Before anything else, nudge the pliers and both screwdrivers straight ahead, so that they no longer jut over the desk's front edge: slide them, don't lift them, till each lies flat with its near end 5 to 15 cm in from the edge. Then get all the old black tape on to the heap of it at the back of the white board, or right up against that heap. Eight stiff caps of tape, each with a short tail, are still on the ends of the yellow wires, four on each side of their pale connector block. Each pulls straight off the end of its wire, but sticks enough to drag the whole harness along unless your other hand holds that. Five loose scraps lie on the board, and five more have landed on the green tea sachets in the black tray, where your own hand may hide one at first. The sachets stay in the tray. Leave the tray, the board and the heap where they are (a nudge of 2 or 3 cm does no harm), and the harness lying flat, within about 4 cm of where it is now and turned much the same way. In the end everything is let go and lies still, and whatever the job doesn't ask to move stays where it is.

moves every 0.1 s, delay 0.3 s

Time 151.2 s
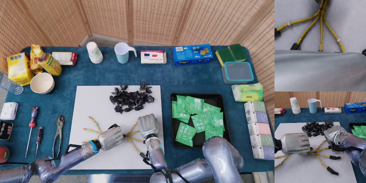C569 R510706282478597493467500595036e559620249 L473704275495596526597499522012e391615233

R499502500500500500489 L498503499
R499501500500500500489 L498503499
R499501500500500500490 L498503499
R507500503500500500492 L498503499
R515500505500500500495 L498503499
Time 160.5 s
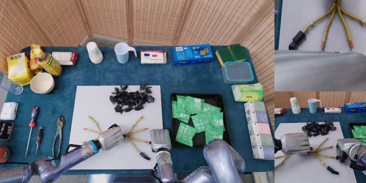C569 R519706265457589489498511599012e562622248 L473704275495596526597499522012e391615233

R500485501 L498503499
R499495500 L498503499
L498503499
L498503499
L498503499
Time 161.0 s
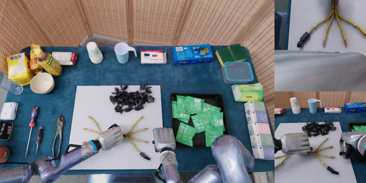C569 R521697265456589489498511599012e564617250 L473704275495596526597499522012e391615233

L498503499
L498503499
L498503499
R494497514500499500500 L498503499
R489494528500497500500 L498503499
R491493525 L498503499
R491495524501498501500 L498503499
R489496528500497500500 L498503499
R491495526 L498503499
R490496526501497500500 L498503499
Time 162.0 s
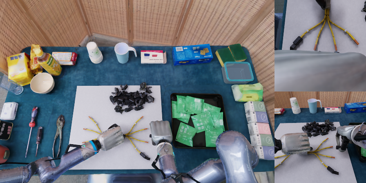C569 R518695272457589488495510599012e565612252 L473704275495596526597499523012e391615233

R488498530500496500500 L498503499
R491496527 L498503499
R491497526500497501500 L498503499
R488499530500495500500 L498503499
R491497527 L498503499
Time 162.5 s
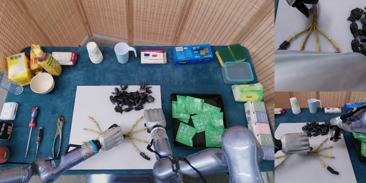C569 R512694286458589485489511599012e563604254 L473704275495596526597499523012e391615233

R490498525501498500500 L498503499
R488499530500496500500 L498503499
R490498526500497501500 L498503499
R491499526500498501500 L498503499
R489501531500497500500 L498503499
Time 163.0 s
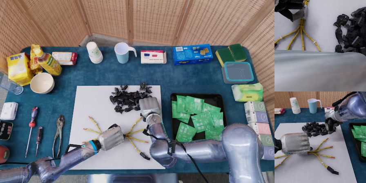C569 R506693298459590483482511598012e561601256 L473704275495596526597499523012e391615233

R490500525 L498503499
R490503524500498501500 L498503499
R488508528500497500500 L498503499
R492505522 L498503499
R496509510 L498503499
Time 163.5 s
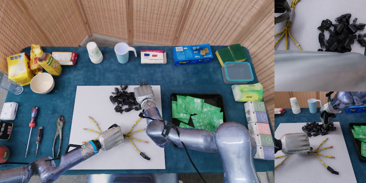C569 R501693311460589481477511597012e556600257 L473704275495596526597499523012e391615233

R498514506 L498503499
R499510504500499500518 L498503499
R501502502500499500518 L498503499
R502499502500500500510 L498503499
R502498502500500500505 L498503499
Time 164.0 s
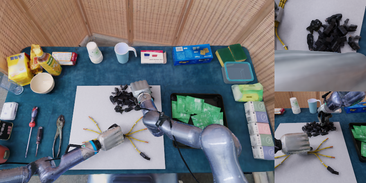C569 R497698319460589480475511596013e551603256 L473704275495596526597499523012e391615233

R502491500500500500520 L498503499
R502483501501500499519 L498503499
R503476496501500499511 L498503499
R504473490500500500505 L498503499
R503483493 L498503499
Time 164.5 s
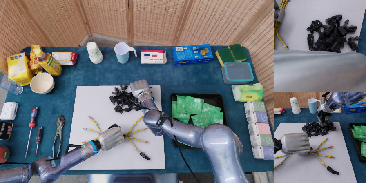C569 R498696319460589479474511596032e552602257 L473704275495596526597499523012e391615233

R501494499 L498503499
L498503499
L498503499
L498503499
L498503499
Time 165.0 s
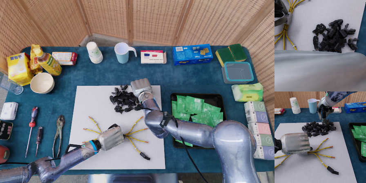C569 R499688316460589479474511596036e554595257 L473704275495596526597499523012e391615233

L498503499
L498503499
R502500490501492499500 L498503499
R503500479502484497500 L498503499
R505501475502481496500 L498503499
R504500476502481497500 L498503499
R505501478503481497500 L498503499
R504501478503481497500 L498503499
R504502478503481497500 L498503499
R504502479503481497500 L498503499
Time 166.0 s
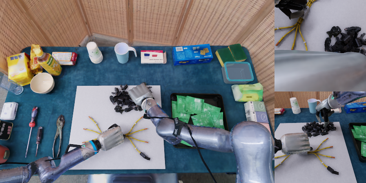C569 R500688307470592473449509586036e564594256 L473704275495596526597499523012e391615233

R503502480503481498496 L498503499
R502501481504481498500 L498503499
R503502481504481498500 L498503499
R502502481504481499500 L498503499
R503502482504481499500 L498503499
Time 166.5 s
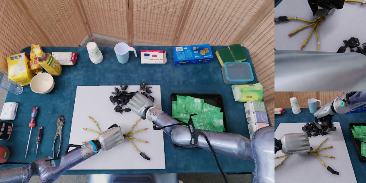C569 R501689296485594471423507564036e575596251 L473704275495596526597499523012e391615233

R502503483503482499500 L498503499
R502503483503482500500 L498503499
R502502483504481500500 L498503499
R502502483504482501500 L498503499
R502502483504482501500 L498503499
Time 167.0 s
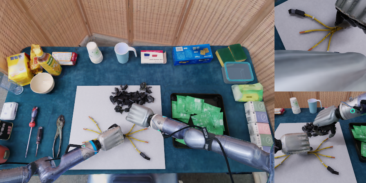C569 R502690286497597474406506534036e585603244 L473704275495596526597499523012e391615233

R502503482503482501500 L498503499
R502502482503482501500 L498503499
R502503482503482501500 L498503499
R503503482503482501500 L498503499
R503504482503482502500 L498503499
